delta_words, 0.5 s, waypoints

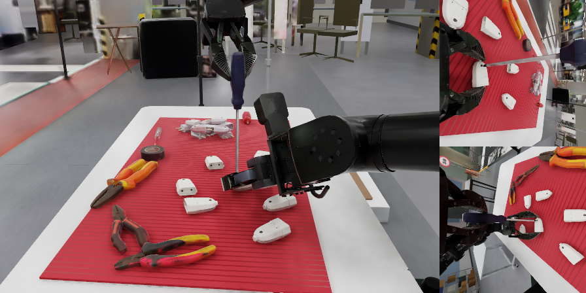R 32 150 769, 18 69 -70, 97 0 24, 26. L 48 380 774, -33 54 77, 92 1 39, 61. Camera 395, 0 36 93, 100 0 0

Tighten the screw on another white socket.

R right 1 down 6 tipaway 0 close 26 L right 0 close 11
